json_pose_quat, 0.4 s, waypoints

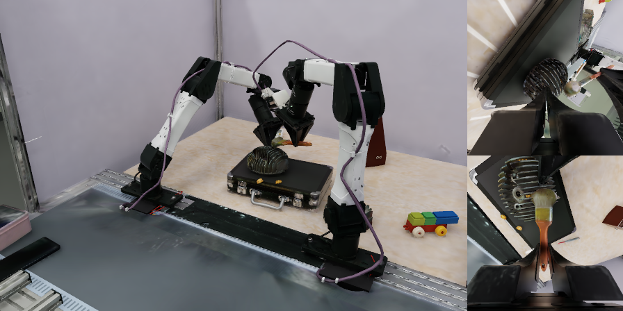R 255 -69 187, 26 30 -92, 91 -39 13, 18. L 318 43 118, -31 -64 -70, -29 -64 71, 0. Camera -836 -459 670, 79 44 -42, 49 -87 0
{"right": {"position": [0.255, -0.069, 0.187], "rotation": [0.051, -0.810, -0.552, -0.193], "gripper": 0.018}, "left": {"position": [0.318, 0.043, 0.118], "rotation": [0.377, 0.901, -0.197, -0.090], "gripper": 0.000}}

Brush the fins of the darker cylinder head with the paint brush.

{"right": {"position": [0.264, -0.080, 0.174], "rotation": [0.035, -0.808, -0.565, -0.165], "gripper": 0.000}, "left": {"position": [0.321, 0.046, 0.106], "rotation": [0.365, 0.905, -0.199, -0.091]}}
